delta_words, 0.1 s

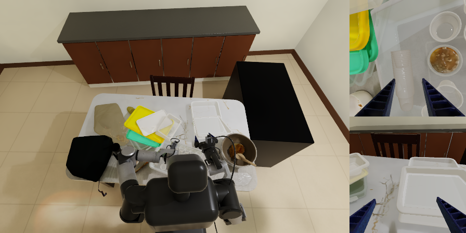R 205 1157 542, -23 25 94, 97 2 23, 103. L -82 1255 426, -22 87 44, 80 42 -44, 47. Camera 1330, 0 85 52, 100 0 0

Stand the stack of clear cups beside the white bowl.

L left 2 down 1 away 3 ccw 1 tipleft 1 close 1
